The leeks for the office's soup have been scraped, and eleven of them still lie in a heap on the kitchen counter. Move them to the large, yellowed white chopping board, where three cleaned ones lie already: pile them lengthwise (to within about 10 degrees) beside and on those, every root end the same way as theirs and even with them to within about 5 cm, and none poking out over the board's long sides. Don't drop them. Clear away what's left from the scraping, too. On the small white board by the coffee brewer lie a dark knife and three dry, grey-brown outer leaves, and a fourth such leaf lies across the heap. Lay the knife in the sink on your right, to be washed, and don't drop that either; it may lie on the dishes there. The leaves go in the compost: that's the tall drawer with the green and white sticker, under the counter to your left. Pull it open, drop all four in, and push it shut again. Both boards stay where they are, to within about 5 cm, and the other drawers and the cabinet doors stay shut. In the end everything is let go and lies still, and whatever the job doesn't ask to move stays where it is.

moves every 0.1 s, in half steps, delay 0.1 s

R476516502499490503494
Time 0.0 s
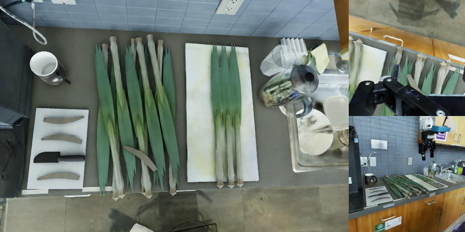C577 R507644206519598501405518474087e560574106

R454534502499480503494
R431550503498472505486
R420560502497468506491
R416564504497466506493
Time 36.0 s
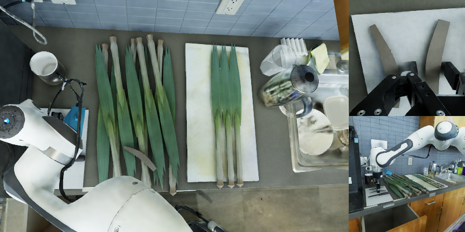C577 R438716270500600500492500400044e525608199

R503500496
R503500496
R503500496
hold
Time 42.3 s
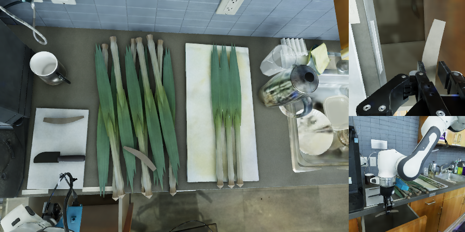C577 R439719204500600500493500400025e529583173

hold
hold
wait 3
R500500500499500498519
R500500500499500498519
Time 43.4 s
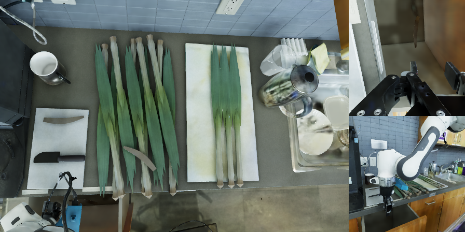C577 R439719204500600500492500400044e529583174

hold
hold
hold
hold
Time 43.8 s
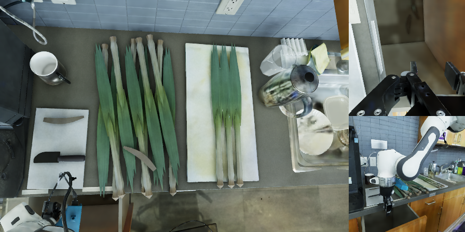C577 R439719204500600500492500400044e529583174

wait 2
R501476515
R501450531
R501420561500498500500
R503398582498494501500
R505410595498492501500
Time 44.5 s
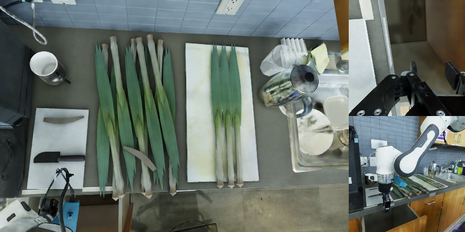C577 R438712211501600501492501400044e530582174

R506432596498492501500
R504458584496492502500
R503482582495492503500
R499498587494492501500
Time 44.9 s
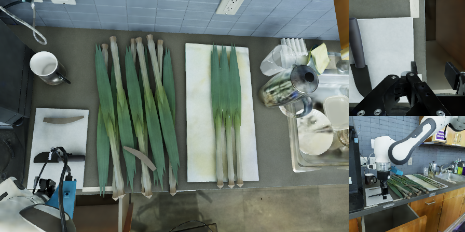C577 R439702225501600503495503400044e532582175

R496508595494492501500
R495512575494492501500
R494514578495490503500
R495514584496490502500
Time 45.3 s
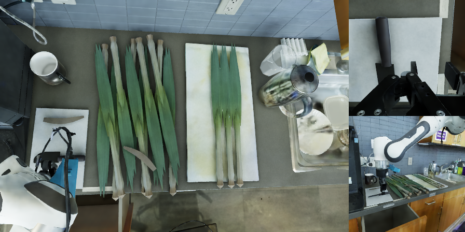C577 R439703236501600501497501400044e532586180

R495510596496490502500
R495508580498492501500
R494510582496492502500
R494510587498490501500
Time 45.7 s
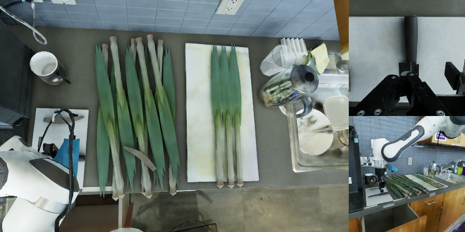C577 R439704248500600501499501400044e531591186

R496510598498490501500
R495510580498490501500
R493512583498490501500
R492514586498490501500
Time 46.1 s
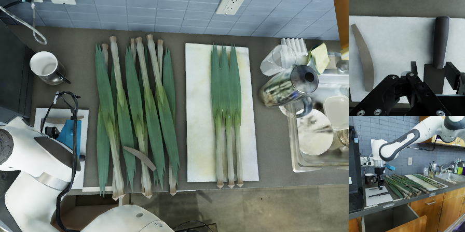C577 R440704260500600501501501400044e530597192

R491512593498490501500
R490512578498490501500
R489512572498490501500
R488512563498490501500
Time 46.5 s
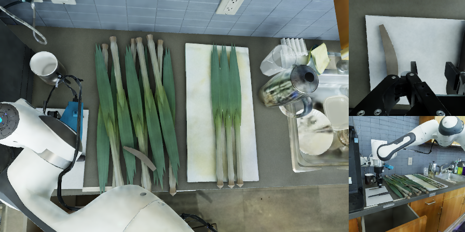C577 R440705271500600500503500400044e528603197

R488508559500492500500
R489508551500492500500
R490506544500492500500
R493506538500492500500
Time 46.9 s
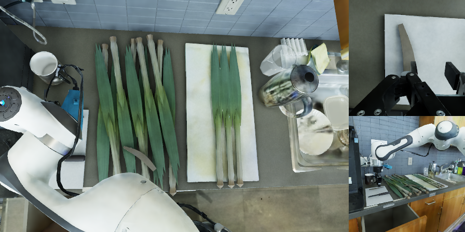C577 R440706278500600500504500400044e526609200

R493506533500492500500
R494506531500492500500
R495506530502492499500
R495506530502492499500
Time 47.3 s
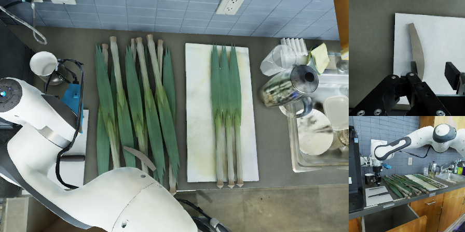C577 R439706281500600499505499400044e525612201

R495504525502494499500
R496504518500494500500
R496504514500494500500
R496504509500494500500
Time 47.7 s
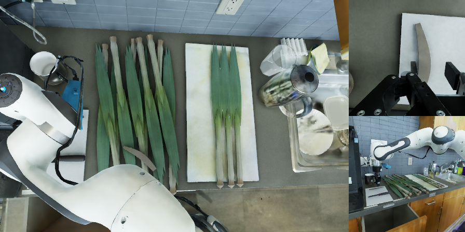C577 R439706283500600499505499400044e524614202

R498502508500494500500
R497502506500494500500
R498502505
R496502502
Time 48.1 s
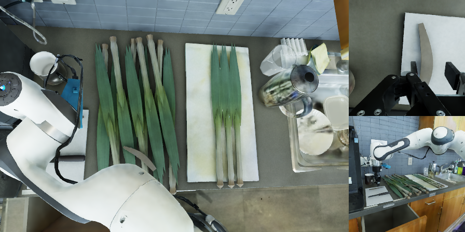C577 R439707284500600500507500400044e523615202

hold
hold
hold
hold
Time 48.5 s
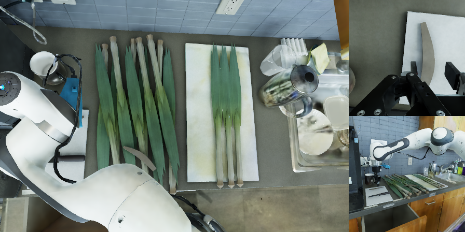C577 R439707284500600500508500400044e522616202

hold
hold
hold
R502512499
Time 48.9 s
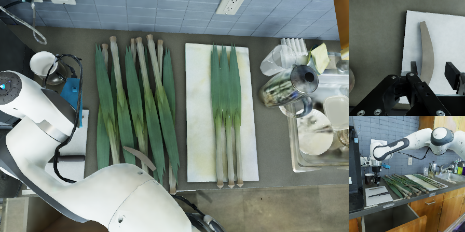C577 R438707284500600499508499400044e522616202

R499522498
R499530498
R497532499
R496524500
R493520504
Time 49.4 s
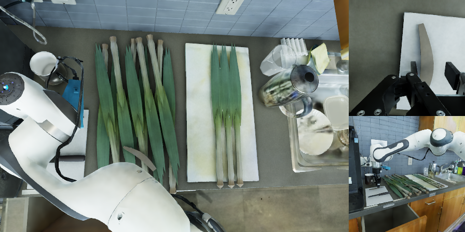C577 R439711283501600498508497400044e522617202

R492518506
R493518508
R493522508505500502500
R493520508505500502500
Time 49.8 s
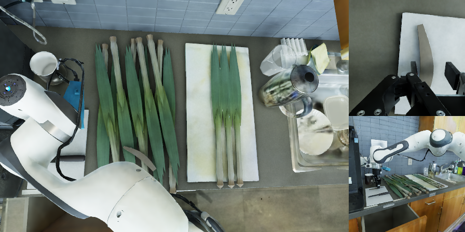C577 R439713283501600497508497400044e522618203

R493514508505500502500
R491508509506500503500
R491504509506500503500
R494504510506500503500
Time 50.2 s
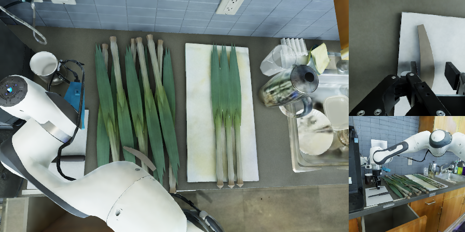C577 R439714283501600497508497400044e521619203

R495504507
R497504506
R501504502
R503504501
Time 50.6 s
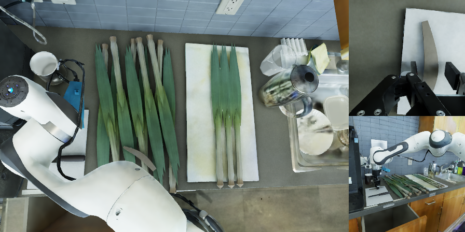C577 R438715284499600499508499400044e521619203

R504502498
R504500498
R504498498
R504496498
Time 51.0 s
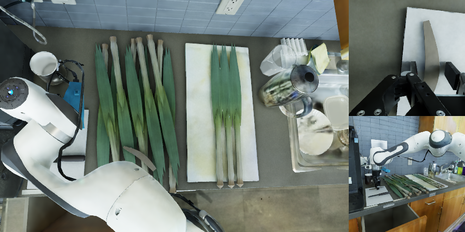C577 R438715284500600500508500400044e521619203

R504496498
R504496498
R504496498
R504496498499500498460
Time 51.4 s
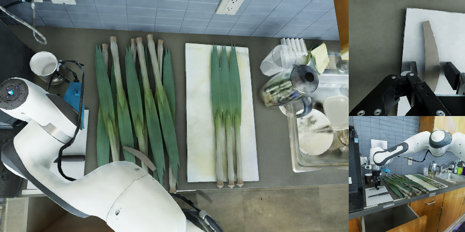C577 R438715284500600500508500400044e521619203

R504496498499500498460
R504496498499500498460
R504498498499500498469
R504498498499500498475
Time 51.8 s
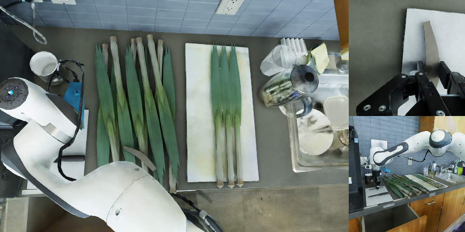C577 R438715284500600500508500400025e521619203

R504500498499500498475
R503500496499500498475
hold
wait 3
R500470500
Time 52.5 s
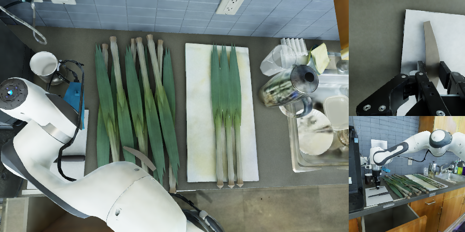C577 R438715284500600500508500400025e522618203

R498444501
R498438471
R497442443
R497456413
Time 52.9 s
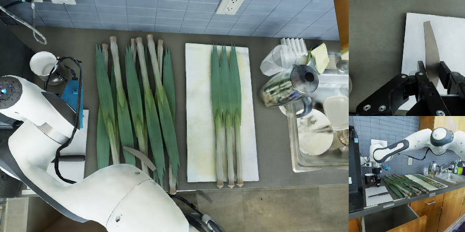C577 R439708283502600501508501400025e522614201

R499472419
R501484413497500506490
R499490410498500508490
R499494401498500508490
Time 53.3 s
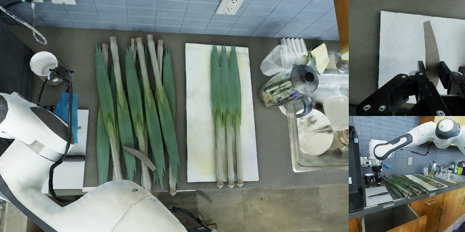C577 R439704270504600500508500400025e525604196

R498494420498500508490
R498494415499500507490
R496496412500502509490
R494498404498502510490
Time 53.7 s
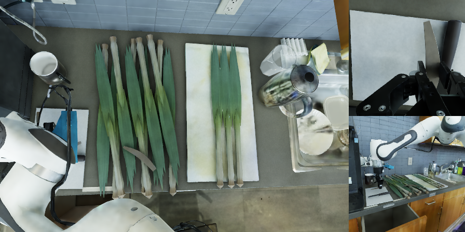C577 R440704258504600500509500400025e528597191

R493496420498502510490
R492494418498500510490
R491492416500500509490
R489492408500502509490
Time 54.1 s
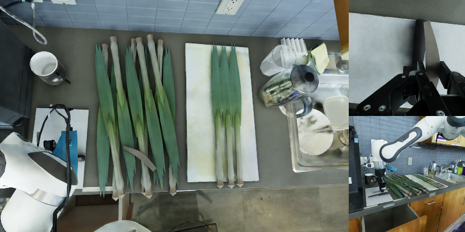C577 R441705245504600500509499400025e530591185

R488490423500502509490
R487492421500502509490
R488496418498500510490
R485500408499500512490
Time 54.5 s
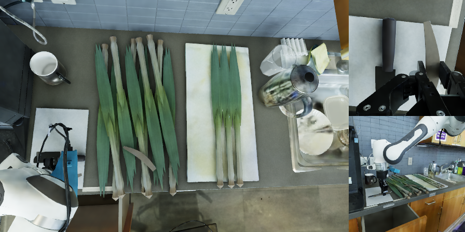C577 R442706233505600500508499400025e531586180

R484498427499500512490
R484506427500502509490
R482514428500502509490
R479520423500502509490
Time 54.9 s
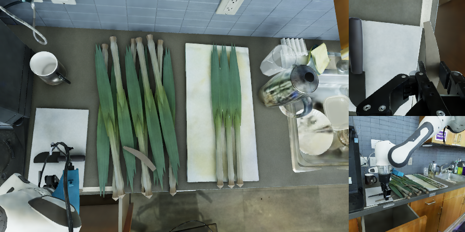C577 R443709222505600500508499400025e532583175

R474516435501500511490
R474516443501500511490
R474514455501500511490
R473512462500500509490
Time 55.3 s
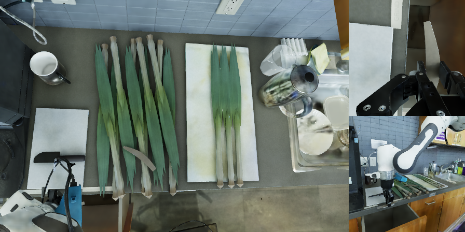C577 R444714212504600499508499400025e531582173

R471510468500500509490
R468506474503498510490
R467504481503498510490
R466502484503498510490
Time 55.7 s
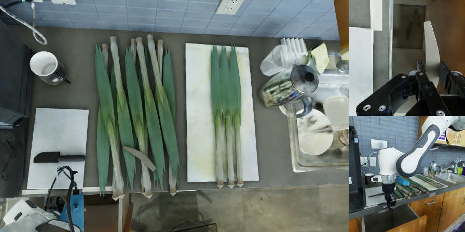C577 R444717207504600498508498400025e531582173

R468502487503498510490
R467502488503498510490
R468502490502498508490
R467500493502498508490
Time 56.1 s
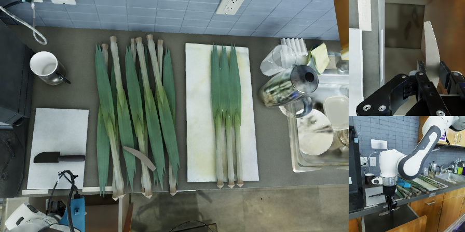C577 R445719204504600498508498400025e530582172

R464496497502498508490
R464494501503498510490
R463494504503500510490
R464492506503500510490
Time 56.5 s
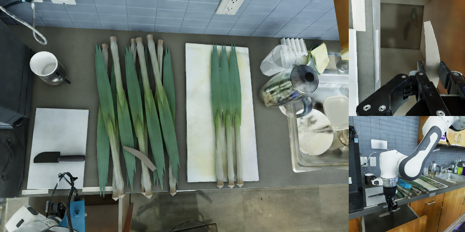C577 R445720203504600499508498400025e530582172

R464492506502498508490
R471494504501498506490
R478496505
R485498506
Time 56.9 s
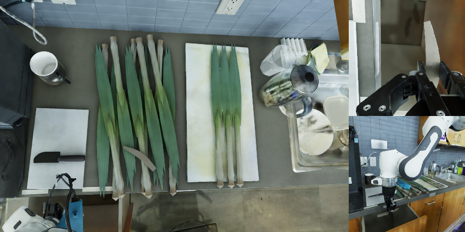C577 R442719203501600500508500400025e530582172

R489500506
R495502503
R496504500
R499506498
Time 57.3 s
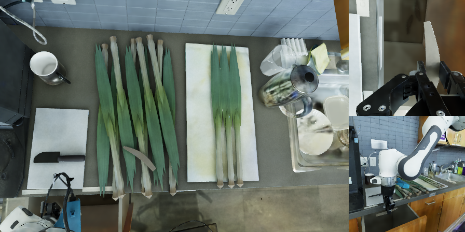C577 R440718204500600500508500400025e529582172

R499504498
hold
hold
hold
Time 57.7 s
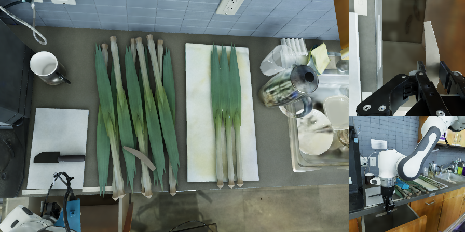C577 R440719204500600499508499400025e529582173

hold
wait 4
R503498501502500499519
R503498501502500499519
R503498501500500500519
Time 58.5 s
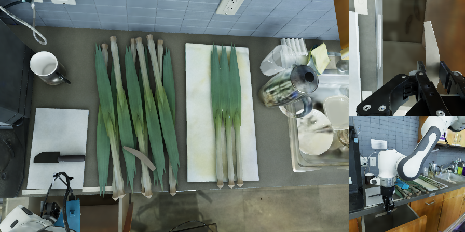C577 R440719204500600500508500400033e529582173

R503498501500500500511
hold
hold
hold
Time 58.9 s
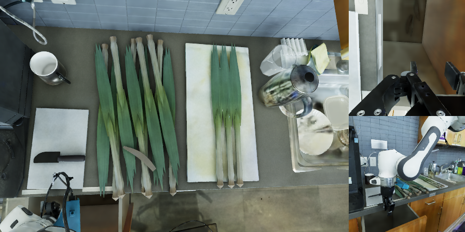C577 R440719204500600500508500400044e529582173

hold
hold
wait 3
R517476511500506500500
R535454522500510500500
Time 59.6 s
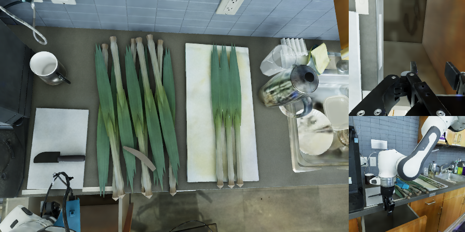C577 R440718204500600500508500400044e530581172

R558420540500518500500
R577394547500522500500
R595392554500526500500
R605400557501528497500
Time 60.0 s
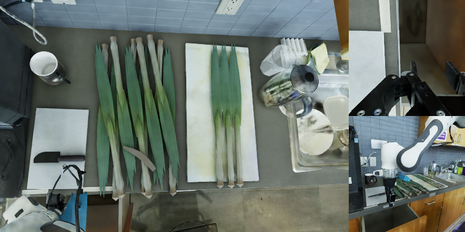C577 R448706213499600499497499400044e535577165

R604434551501528497500
R597464546501526497500
R591486542500524500500
R564500527498518501500
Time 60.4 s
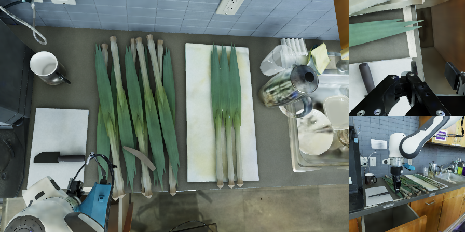C577 R462696223500600501483501401044e541572156

R563504529498518501500
R565506536498520501500
R572506545498524501500
R561506538498520501500
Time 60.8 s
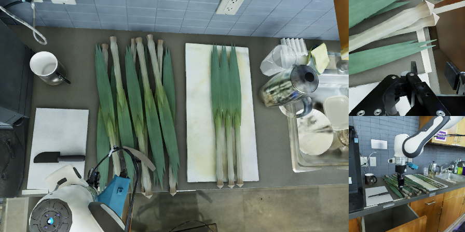C577 R472696230501600500473501404044e543571155

R562506539499520503500
R562506539499522503500
R569506545499524503500
R556504536499520503500
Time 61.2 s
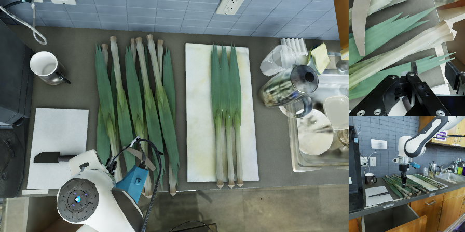C577 R482696237501600500463500407044e545571156

R559506539499522503500
R560506540499522503500
R566506546499524503500
R553506540499522503500
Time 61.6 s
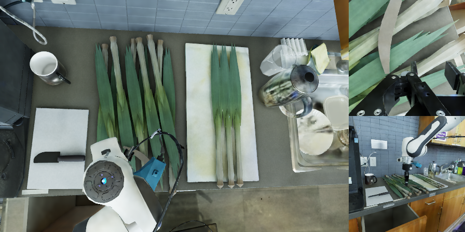C577 R492696244501600500454500411044e546571157

R545506537499520503500
R534506534499518503500
R528508531499518503500
R522508529499516503500
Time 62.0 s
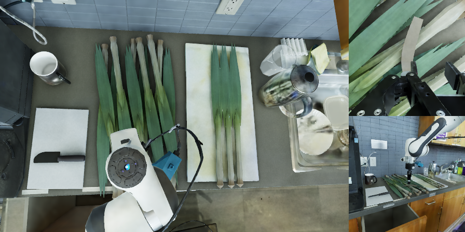C577 R500696249501600500447501415044e548571158

R517510527499514503500
R511510524499512503500
R508512523499510503500
R507512521499510503500
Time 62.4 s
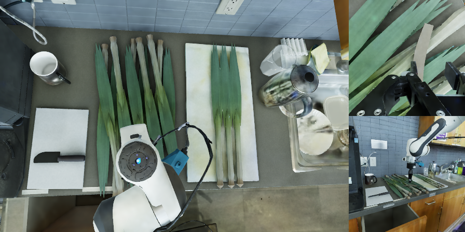C577 R503696251501600500444501417044e549571158

R508514523498510501500
R508514523498510501500
R504514520498508501500
R502514517498506501500
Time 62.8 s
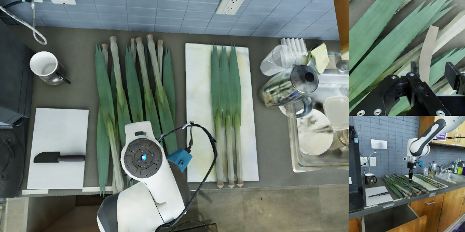C577 R505696253501600501441501419044e549571158

R499514514
R497514511
R495514512
R497514511
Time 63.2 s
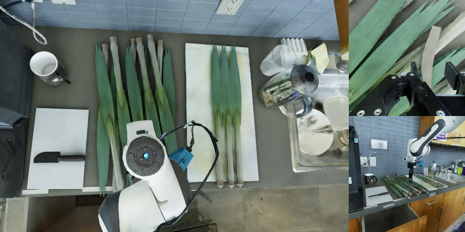C577 R505696253500600500441501420044e549572159

R497512511
R498510508
R497506506
R496502502
